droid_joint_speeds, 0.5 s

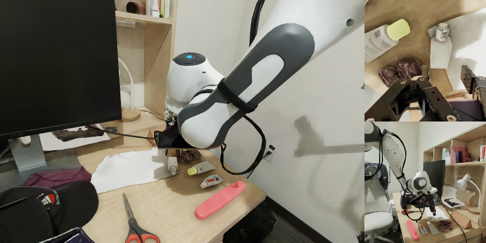R joints 24 31 -21 -114 -11 158 58, 670 18 73, 26 -22 -94, 65 76 0, 48. Camera 314 406 440, 59 -68 -43, -73 -68 9

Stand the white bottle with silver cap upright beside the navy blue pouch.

[-0.05, 0.17, 0.04, 0.05, 0.01, 0.12, 0.02, 0.46]
